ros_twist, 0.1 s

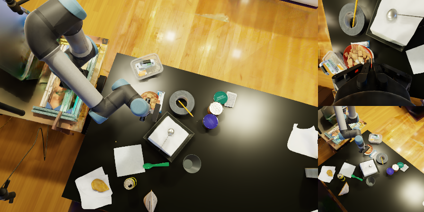R 484 -111 173, 1 20 -98, -6 -98 -20, 3. Camera 616 -389 1405, -5 25 -97, 97 22 0

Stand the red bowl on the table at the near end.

twist: {linear: {x: -0.325, y: -0.203, z: 0.084}, angular: {x: 0.02, y: 0.00, z: 0.01}}
gripper: {position: 0.000}
